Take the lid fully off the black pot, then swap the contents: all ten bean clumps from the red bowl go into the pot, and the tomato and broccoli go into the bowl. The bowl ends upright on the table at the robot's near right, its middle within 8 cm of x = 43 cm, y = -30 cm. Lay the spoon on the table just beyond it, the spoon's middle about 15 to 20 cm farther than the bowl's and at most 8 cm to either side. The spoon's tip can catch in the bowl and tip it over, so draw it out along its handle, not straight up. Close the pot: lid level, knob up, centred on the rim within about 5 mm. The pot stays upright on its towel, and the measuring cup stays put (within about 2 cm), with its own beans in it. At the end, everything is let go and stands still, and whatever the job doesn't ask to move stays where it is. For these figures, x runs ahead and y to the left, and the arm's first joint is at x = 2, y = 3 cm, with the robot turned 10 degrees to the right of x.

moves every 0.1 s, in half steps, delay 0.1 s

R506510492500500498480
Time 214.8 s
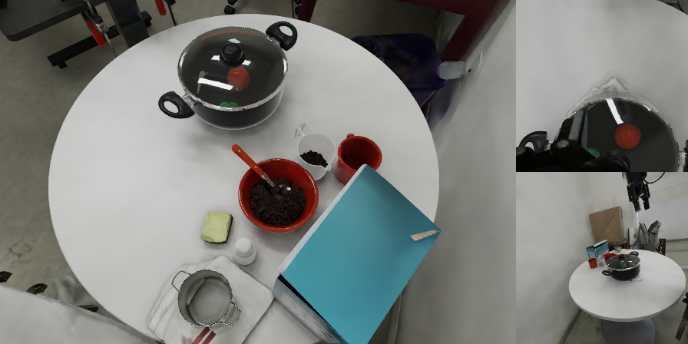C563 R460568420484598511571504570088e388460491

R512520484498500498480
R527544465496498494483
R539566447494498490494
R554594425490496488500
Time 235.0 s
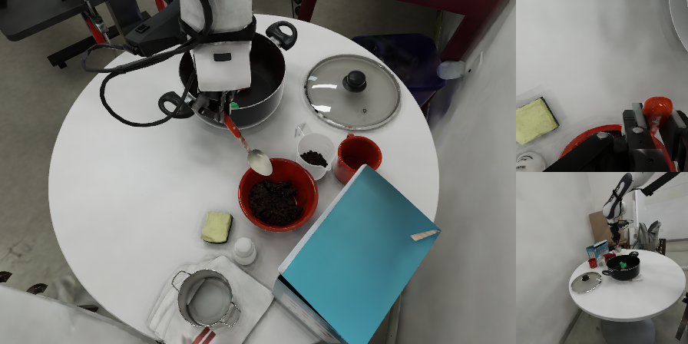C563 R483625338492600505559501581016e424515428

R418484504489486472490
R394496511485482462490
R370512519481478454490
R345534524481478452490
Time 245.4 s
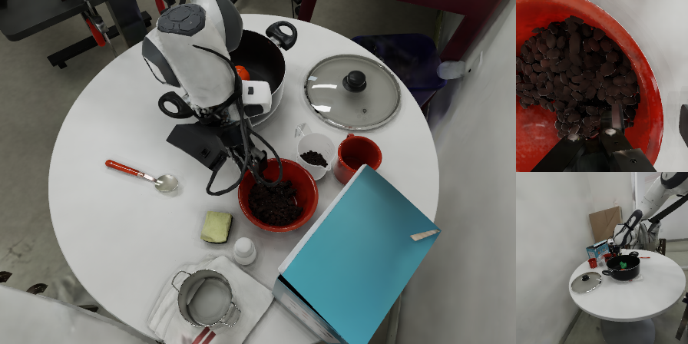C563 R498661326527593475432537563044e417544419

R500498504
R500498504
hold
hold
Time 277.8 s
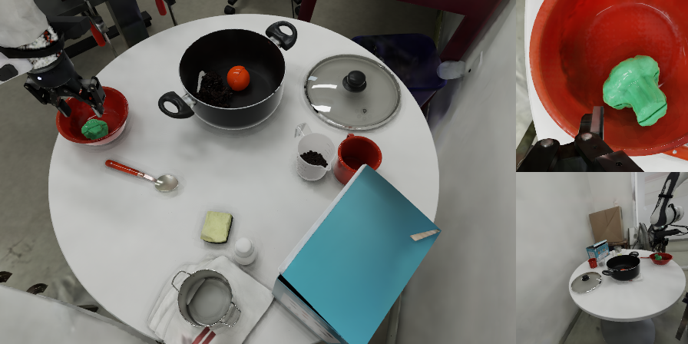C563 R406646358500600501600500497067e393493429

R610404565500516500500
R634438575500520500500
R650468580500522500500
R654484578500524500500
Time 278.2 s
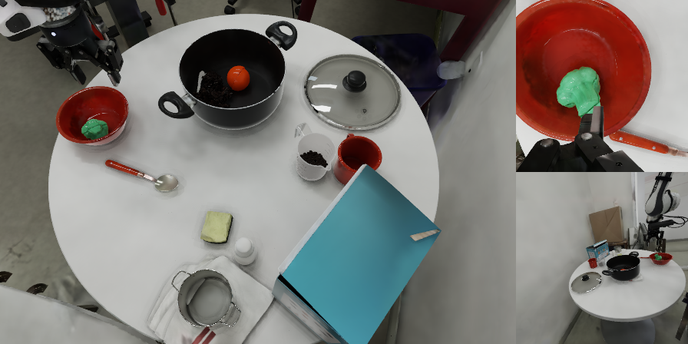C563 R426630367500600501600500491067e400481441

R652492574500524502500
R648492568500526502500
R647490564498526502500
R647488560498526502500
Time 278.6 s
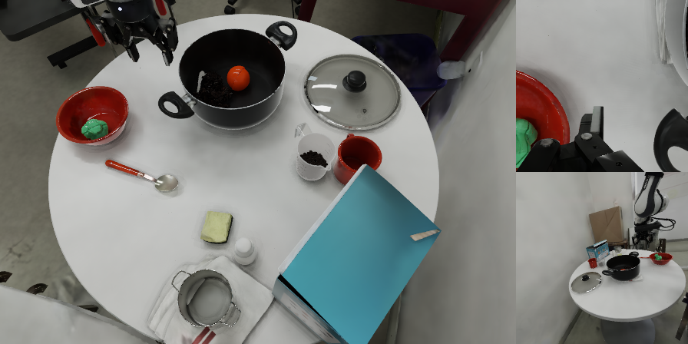C563 R448630379500600501598500482067e409480447

R649488556498526500500
R651488552498526500500
R637492541498524500500
R623496533500522502500
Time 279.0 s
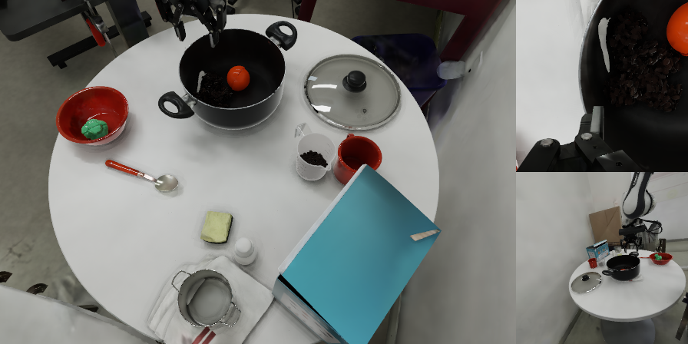C563 R471627390500600501596500472067e417480452

R592504518500518502500
R568510506500514502500
R540516491498510502500
R522518485498508502500
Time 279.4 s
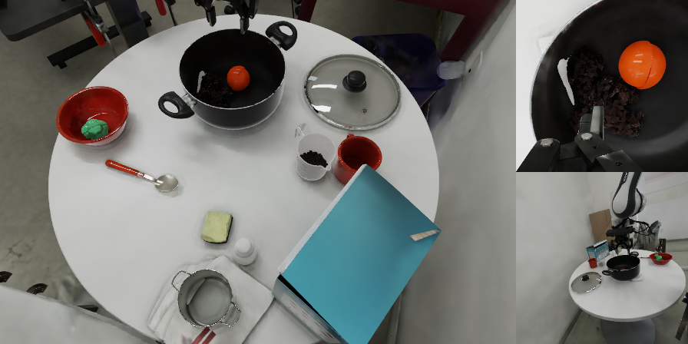C563 R485625397500600501594500465067e423481456

R512516482500506502500
R508514482
R510512484
R510512486
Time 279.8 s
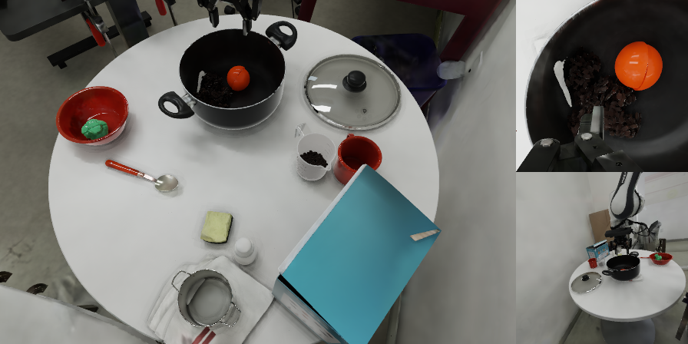C563 R486626396500600501594501465067e424482455

R510512488
R508510494
R504506496
hold
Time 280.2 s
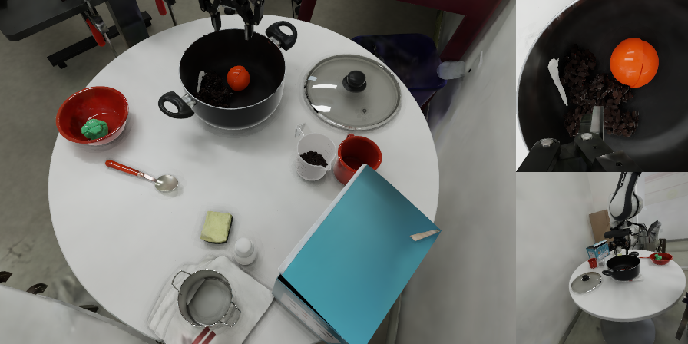C563 R487627395499600501593501463067e425483454

hold
R498496502
R498496502
R498496502
R498496502
R498496502
R498496502
R498496502
R498496502
R498504504500510500509
R498512504500518500509
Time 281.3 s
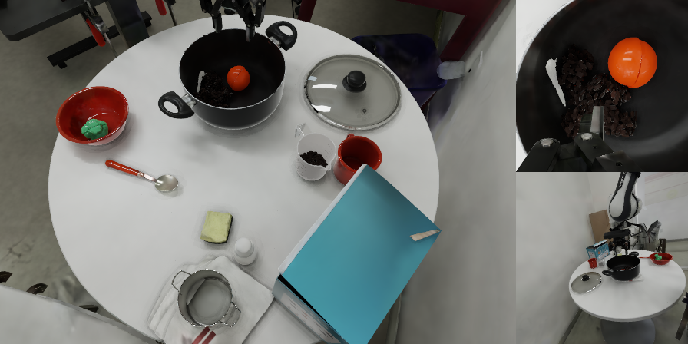C563 R487628394499600501593501462068e426484454

R498532506498538500506
R500550506498552500500
R502578506498566500500
R506598502498572498500
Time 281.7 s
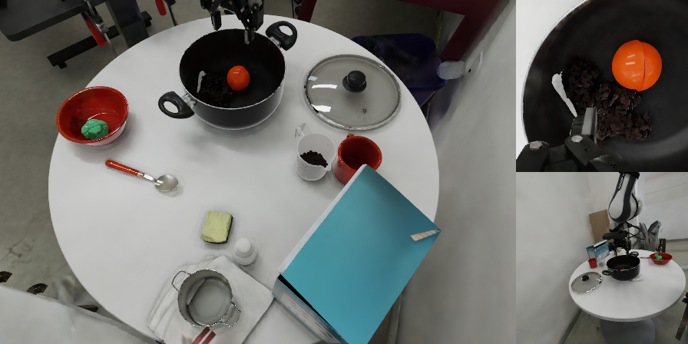C563 R486630396499600502583502445075e427485455

R508620496496558498500
R508634488494542498500
R510624484494524498500
R512608482494512498500
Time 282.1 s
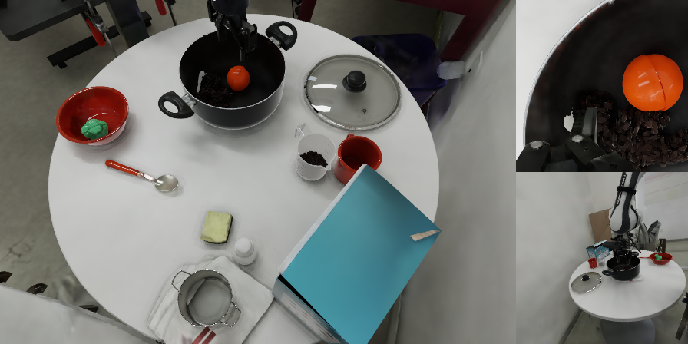C563 R486644398498600503565503424075e434492453

R512588480494506496500
R514572482496502496500
R514562484496502496500
R514556486
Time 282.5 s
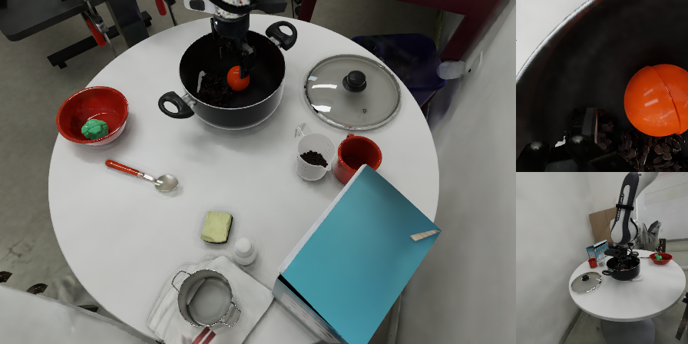C563 R486656397498600502562503421075e439501449

R514544488496500496500
R512532490496500494500
R512524490496500494500
R512518492496500494500
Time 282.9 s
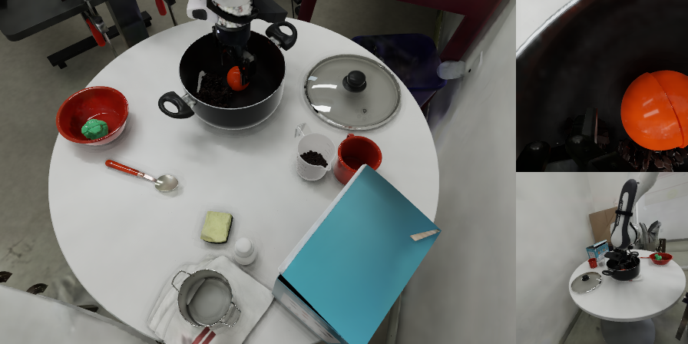C563 R486660397498600502562503421075e440504448

R512516494
R510516494
R508516496
R506512498
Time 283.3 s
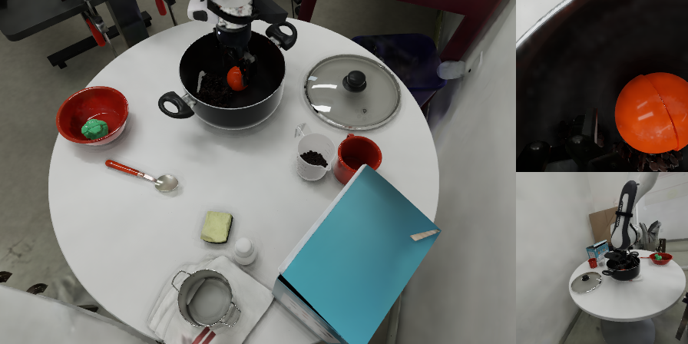C563 R487661396499600500562501421075e441505448

R504508498
hold
hold
R498496498
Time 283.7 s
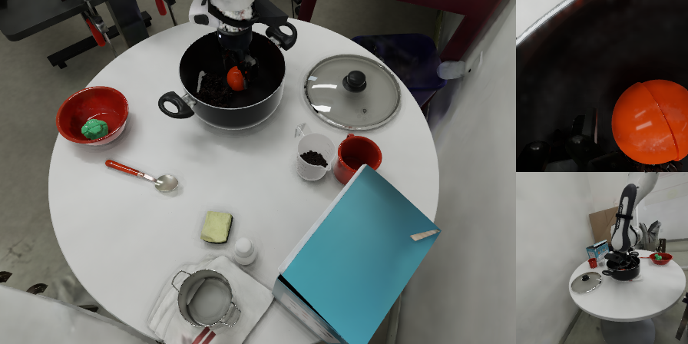C563 R487662396500600500561500421075e441506447

R498496500
R498496502
R498496504
R498496504
R498496502
R498496502
R498496502
R498496502500498502460
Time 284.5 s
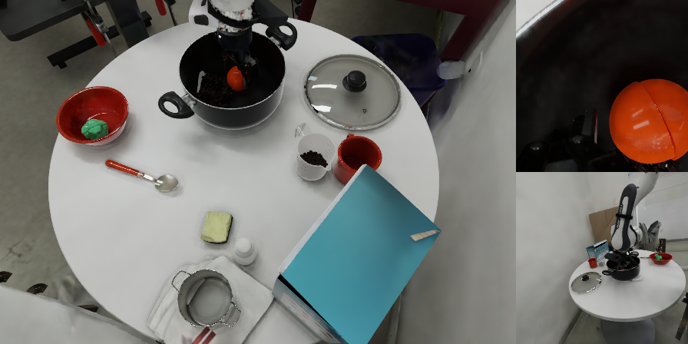C563 R488662395500600500561500421075e441506447

R498496502500498502460
R498496502500498502460
R498496502500498502460
R496498502500498502460
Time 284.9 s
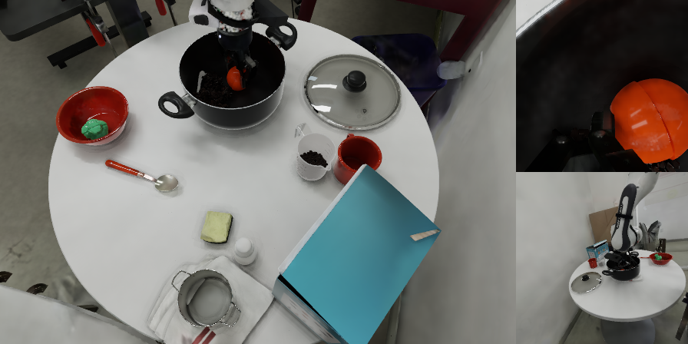C563 R488662395501600500561500421054e441506447

R496498502502498502460
R496498502502500502460
R496498502
R496498502
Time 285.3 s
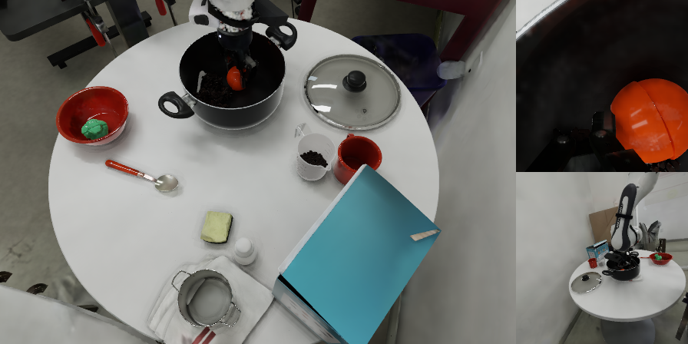C563 R488662396500600500562500421053e441506447

hold
hold
hold
hold
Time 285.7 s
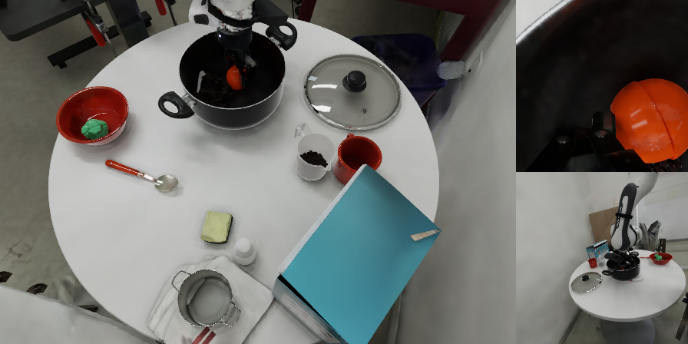C563 R487662396500600501562501421053e441506447

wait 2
R500486500
R500470500
R500434500
R500402502
R498370504498496500490
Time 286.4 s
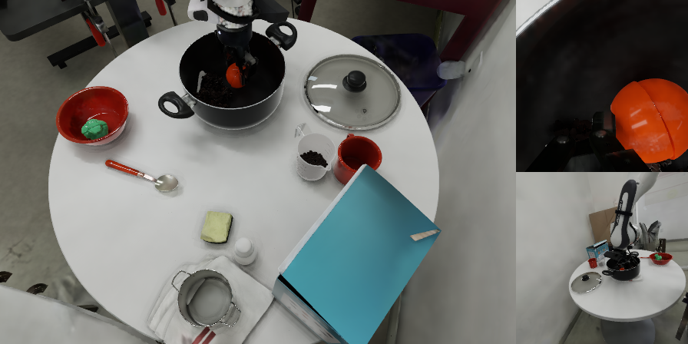C563 R488658395500600501561501421053e439503448

R496350508500492500490
R484354508500488500490
R470364505500484500490
R430400494500478500490
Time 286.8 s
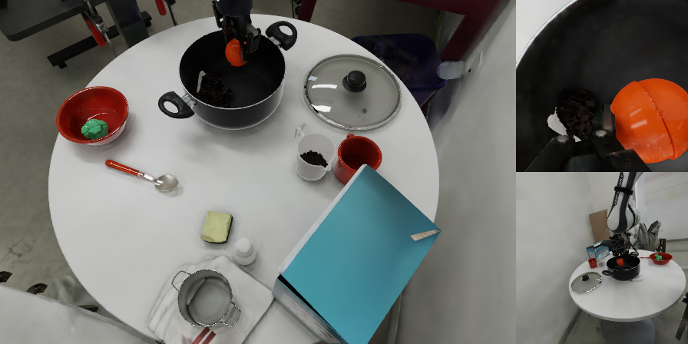C563 R488637394500600501564501423053e433490454

R398430484500476500490
R359464471500474500490
R335484460500472500490
R323494454498470500490
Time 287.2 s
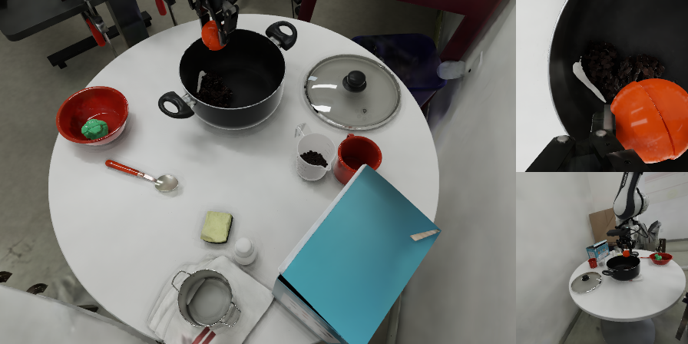C563 R474626392499600502572502431053e423480457

R325496450496470498490
R329496450494470496490
R333496450494470494490
R333494448494468494490
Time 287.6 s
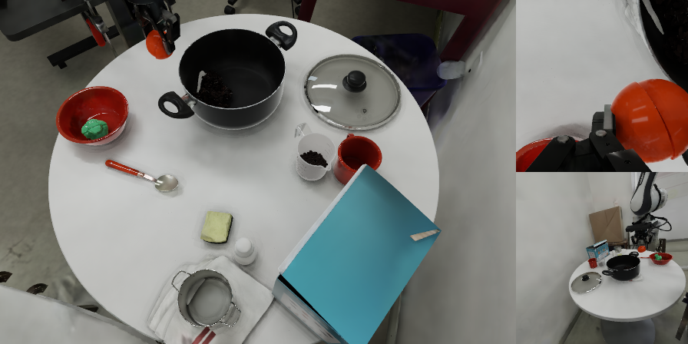C563 R446627385498600504581504441053e412476454

R335494446494468496490
R341508444494470496490
R349524444492472496490
R381560453492476496490
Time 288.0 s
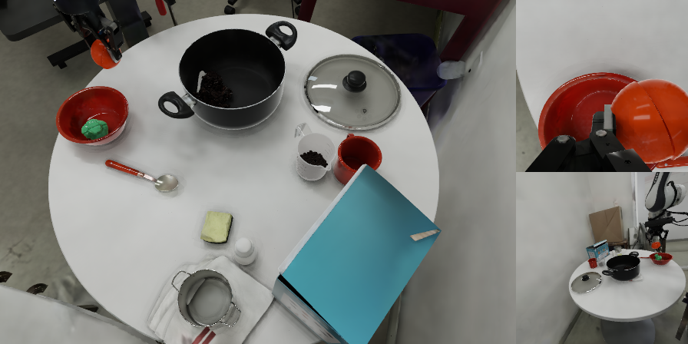C563 R419627378498600504589503454053e402475450

R411592460492480498490
R457630469494488498490
R489656474494494498490
R509652472494496496490
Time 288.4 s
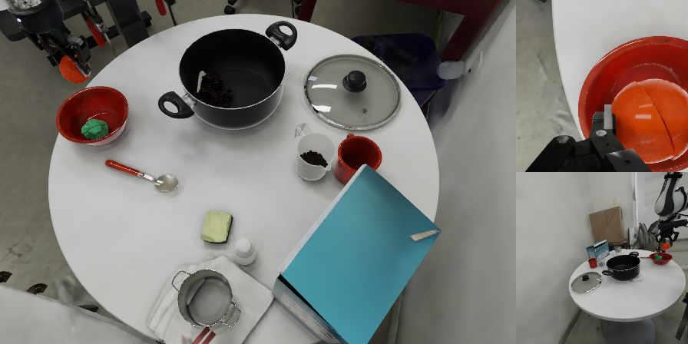C563 R403636376498600503592503462053e398480443

R515638468494498496490
R511612466494500496490
R509590464494500496490
R507572466494500496490
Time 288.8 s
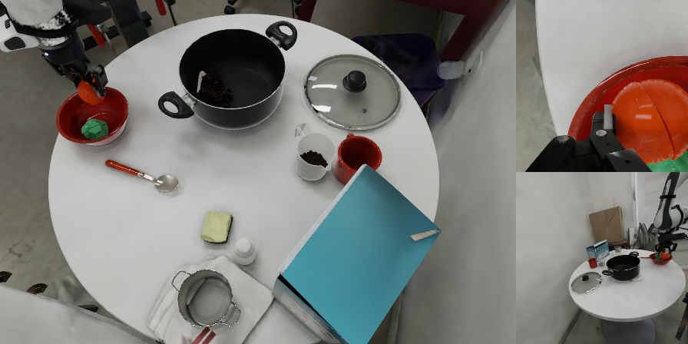C563 R403655376498600504593504463053e400492431

R507562468494502496490
R509546472492502496490
R509534474492502494490
R509524476494502494490
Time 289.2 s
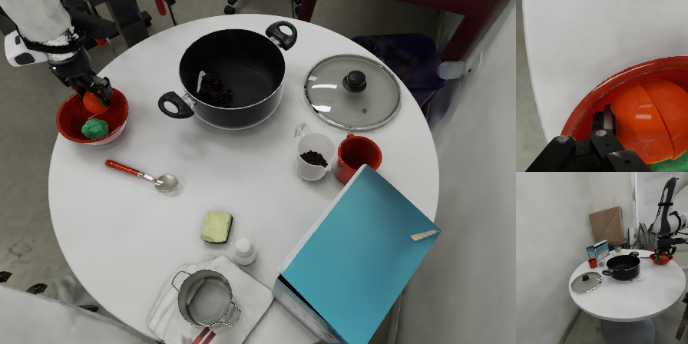C563 R403660375497600503593504463053e401497427

R507518478494502494490
R507516478494502496490
R506516480494500496490
R506516484494500496490
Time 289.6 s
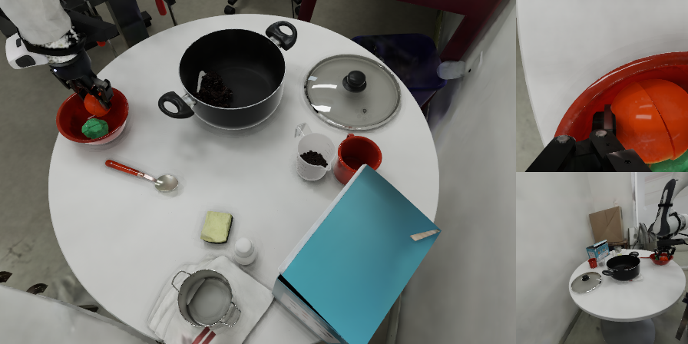C563 R404661374498600503593502463053e400498426

R504514488
R500508494
R500502496
hold
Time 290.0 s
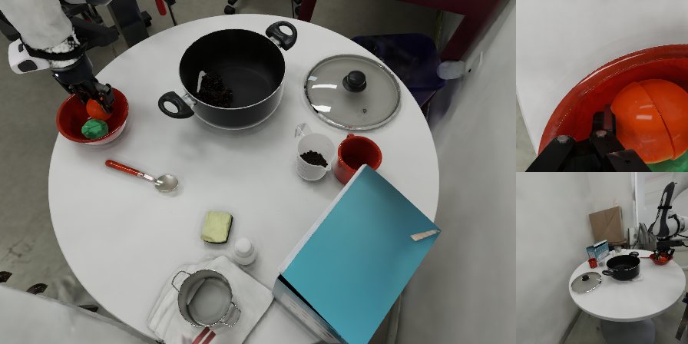C563 R404663372500600501593500463053e399500425

R502496500
R500496502
R500496502
R500496502
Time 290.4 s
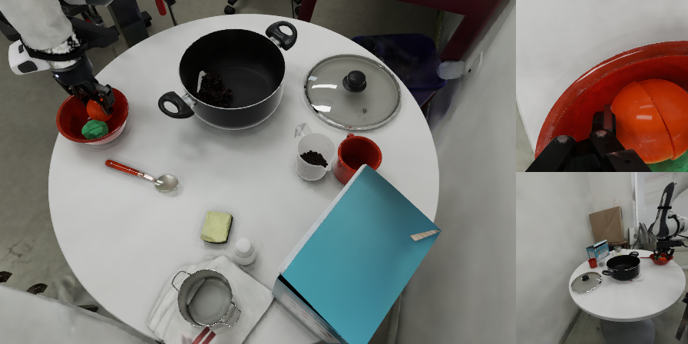C563 R405664372500600500593500463053e399501425

R500496502
R500496504
R500496504
R500496504
R500496504500500502515
R500496504500500502515
R500496504500500502515
R498496504500500502509
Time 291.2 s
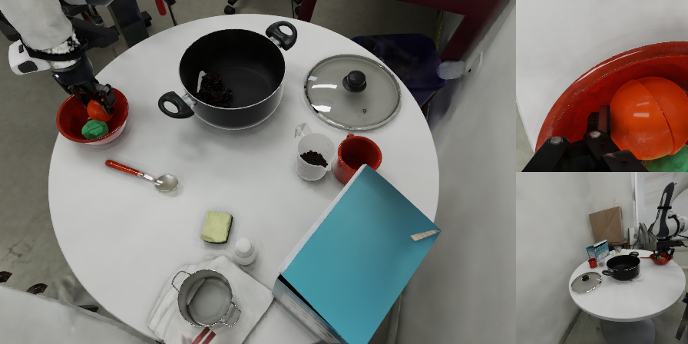C563 R405664372500600500593500463063e399501425

R498496502
R496496502
R496498500
hold
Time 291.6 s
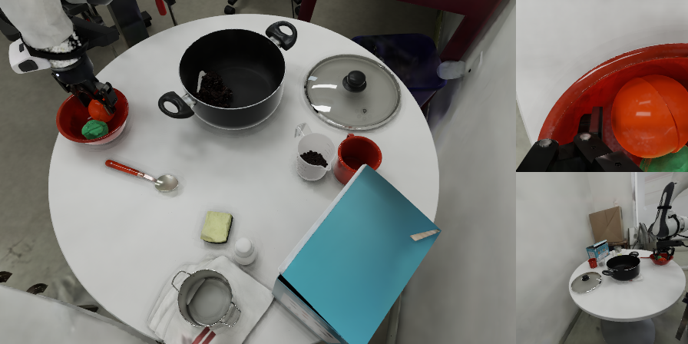C563 R405663372500600500593500463068e400500425

hold
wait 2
R502486500
R504472502
R506436502
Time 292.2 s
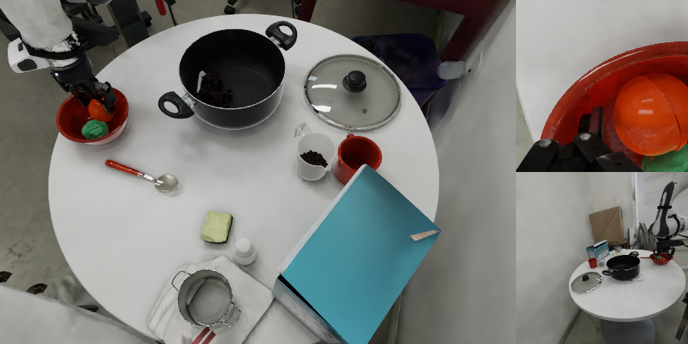C563 R404662372499600500593501463068e400499426

R510404504
R522368511504500498500
R532342517504498498500
R561350525502490498500
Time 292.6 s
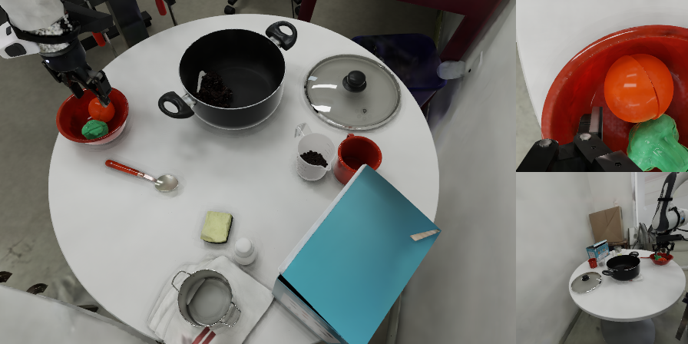C563 R407648370500600498593500464068e401490434

R585370532500482498500
R623416541496470500500
R649454546494462502500
R665484544492456502500
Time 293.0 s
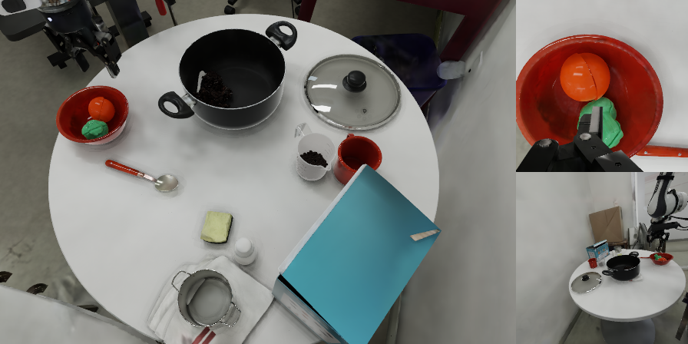C563 R421632373502600496596497474068e403479445

R673500538490454502500
R677506528488454500500
R680508520486454498500
R682512512486454498500
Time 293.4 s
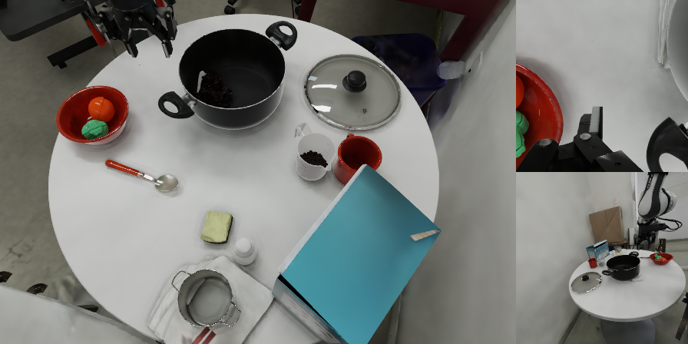C563 R448629382504600492600496497068e411478451

R686516508486452498500
R688520507486452498500
R692522505486452498500
R694524505484452498500
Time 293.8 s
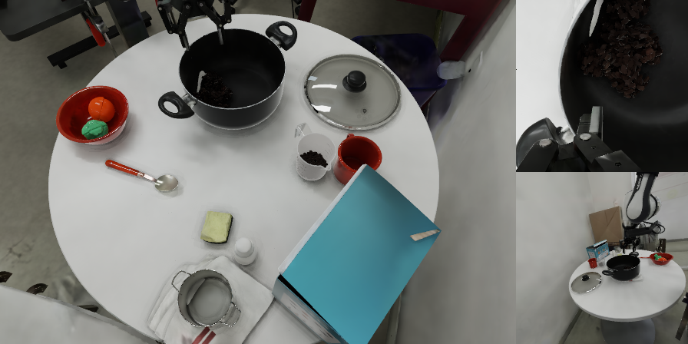C563 R479628388509599487597494525068e422481454

R694524505484452498500
R696526505484452500500
R696526505484450500500
R696528505486450500500
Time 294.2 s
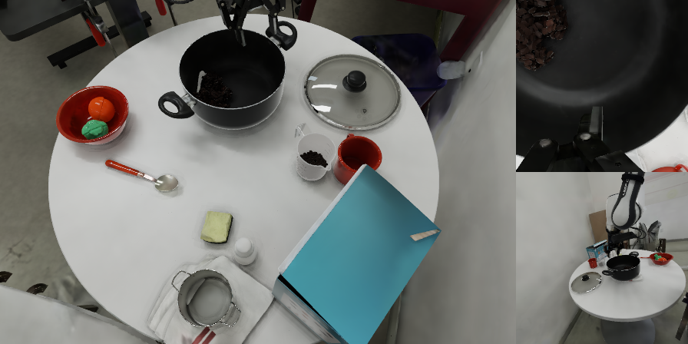C563 R508628392515597482588495547068e432488456

R696530505486450502500
R692542501488452502500
R690552501488456504500
R668568496490466504500
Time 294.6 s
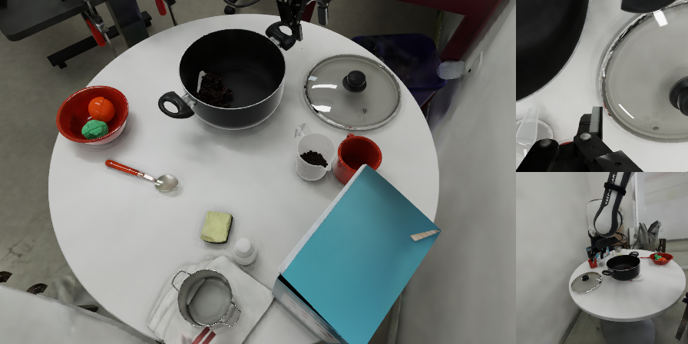C563 R536629397521596481575497566068e442499457

R648578492492474504500
R610578485494482504500
R581570480494488504500
R549552473496492504500
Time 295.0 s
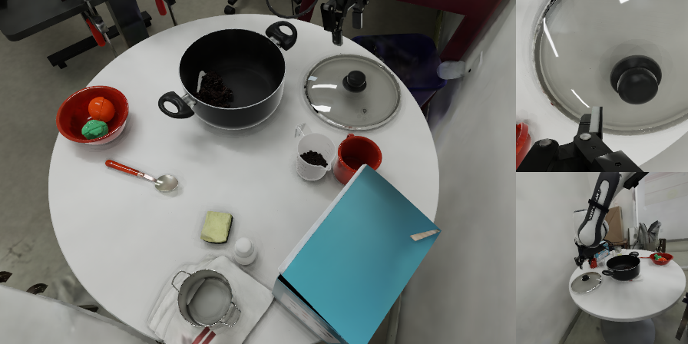C563 R552635400523595481569498572068e450511457

R527536473496494504500
R513522474496496504500
R505516478498496504500
R500516480498496504500
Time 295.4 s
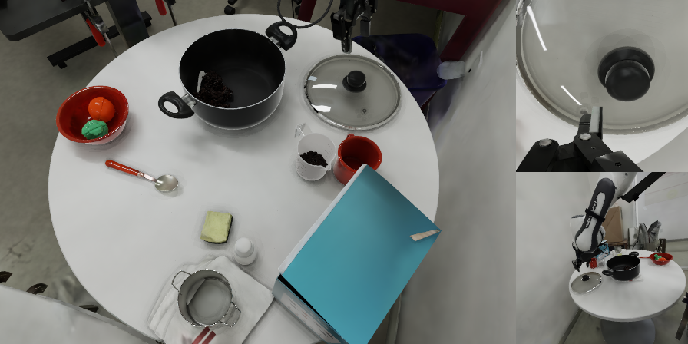C563 R557639399524595480568498573068e453518456

R498516482498496504500
R498516484
R500514486
R502508492
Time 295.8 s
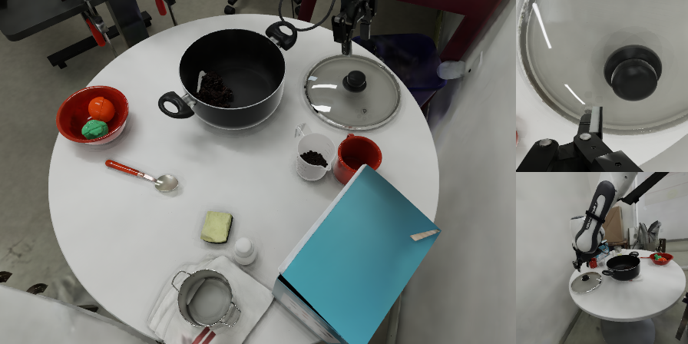C563 R557640397522595479567501574068e453520455

hold
R502498504
R502496506
R500496506
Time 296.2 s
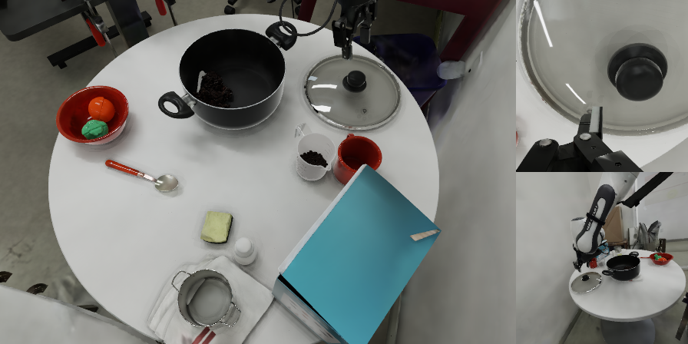C563 R557641396523595479567500574068e453521454

R498496504
R496498502
R496498500
R496498500
R496498500
R496498500
R500510496
R504522492
R512548484
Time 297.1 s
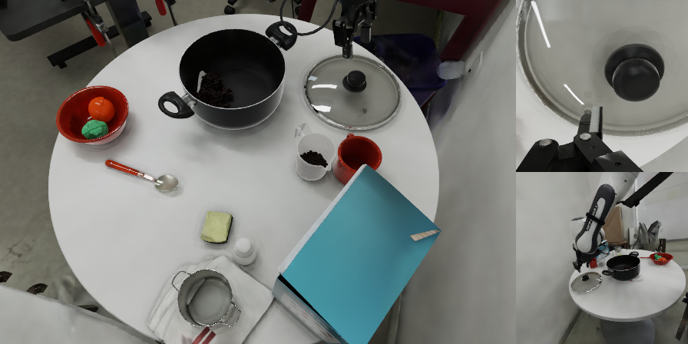C563 R557641397522595480567500574068e453523454

R525572477
R529580475
R531580477
R528570483
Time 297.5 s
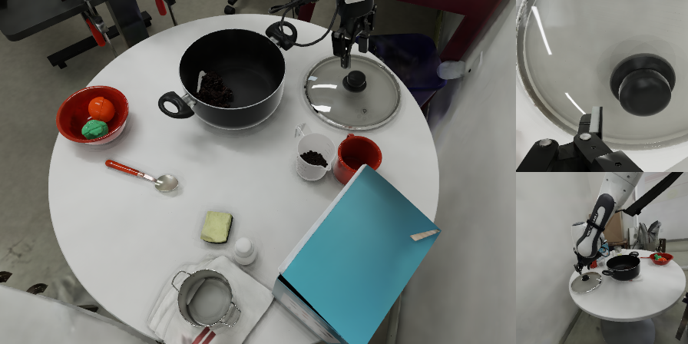C563 R558648395521596480567501574068e454528453

R526560487
R522550491
R520546492
R516532494
